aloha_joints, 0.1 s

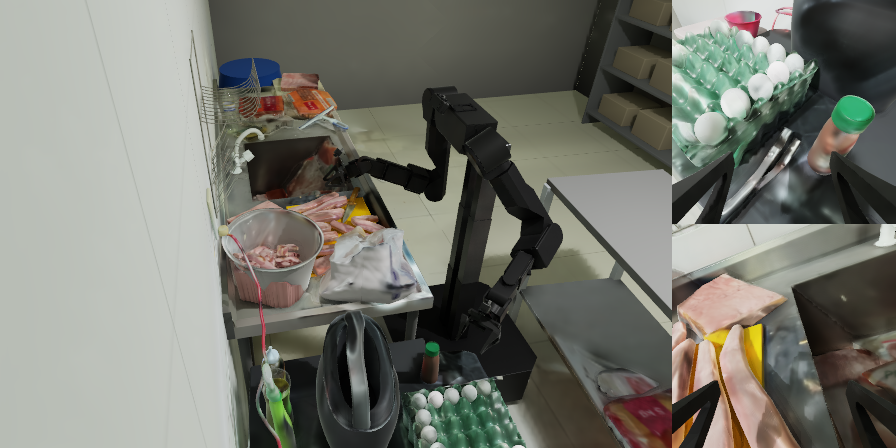R joints 1 -2 -7 -113 -14 -5 43, 444 -223 265, 93 1 -36, -10 -95 -30, 99. L joints -33 -18 44 94 37 -3 -16, 171 602 157, 72 54 -43, 61 -79 4, 75. Camera 767 1511 1325, -17 -79 -59, -98 20 0
[-0.581, -0.316, 0.762, 1.632, 0.647, -0.053, -0.278, 0.75, 0.018, -0.040, -0.114, -1.974, -0.249, -0.092, 0.756, 0.99]

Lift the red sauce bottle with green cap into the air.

[-0.596, -0.315, 0.676, 1.461, 0.555, -0.235, 0.019, 0.79, 0.018, -0.040, -0.114, -1.974, -0.249, -0.092, 0.756, 0.99]
